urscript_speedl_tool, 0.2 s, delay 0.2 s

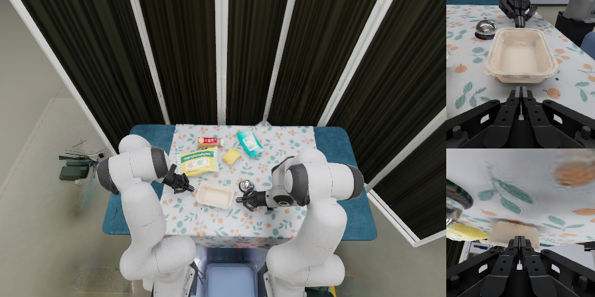R 90 1203 495, -88 46 13, -6 16 -99, 1. L -169 1206 560, 84 48 -25, -25 -5 -97, 1. Camera 1248, 0 83 56, 100 0 0

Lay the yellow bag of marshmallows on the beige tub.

speedl(in_tool([-0.027, -0.057, -0.014, -0.28, -0.01, -0.66]), a=5) # right
rq_move(130) # right
speedl(in_tool([0.021, -0.016, -0.054, -0.07, -0.23, -0.16]), a=5) # left
rq_move(131) # left
